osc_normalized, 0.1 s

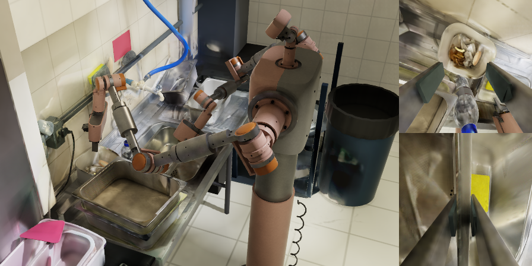R 460 -55 -20, 47 22 -85, 88 -2 48, 13. L 658 262 204, 23 -7 -97, 32 -94 14, 60. Camera -251 1455 1240, 31 -77 -56, -93 -37 0

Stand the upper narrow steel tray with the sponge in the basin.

[0.004, 0.003, -0.031, 0.000, 0.000, 0.000, 1.00, 0.000, 0.000, 0.000, 0.000, 0.000, 0.000, -0.54]
